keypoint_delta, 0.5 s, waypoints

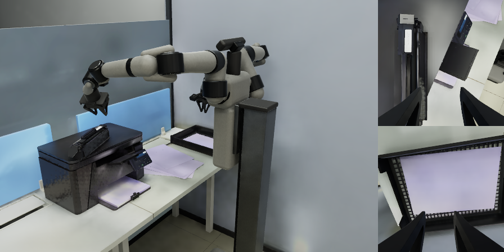R 88 587 1881, -6 100 -6, -68 0 73, 31. L -367 411 1288, 11 86 49, 98 0 -22, 42. Base. Camera 836, 0 34 94, 100 0 0

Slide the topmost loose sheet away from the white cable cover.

R500500500497500503503500497 L500500500495501500504501498 B525499499
